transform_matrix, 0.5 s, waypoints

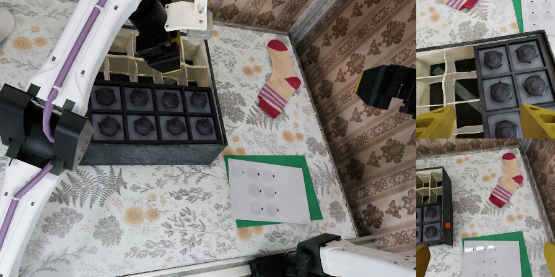R 240 -298 413, 69 -9 -72, -12 -99 0, 93. L 413 -13 238, -3 -67 -74, -99 11 -6, 48. Camera 2 197 723, 39 -41 -82, -18 -91 38
right matrix: 0.710 -0.123 0.693 0.240 -0.085 -0.992 -0.089 -0.298 0.699 0.004 -0.715 0.413; gripper: 0.093
left matrix: -0.125 -0.992 -0.031 0.413 -0.734 0.114 -0.670 -0.013 0.668 -0.062 -0.742 0.238; gripper: 0.048

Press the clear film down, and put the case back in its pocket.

right matrix: 0.711 -0.122 0.693 0.240 -0.086 -0.992 -0.088 -0.298 0.698 0.003 -0.716 0.413
left matrix: -0.134 -0.990 -0.033 0.410 -0.731 0.121 -0.672 -0.013 0.669 -0.065 -0.740 0.243
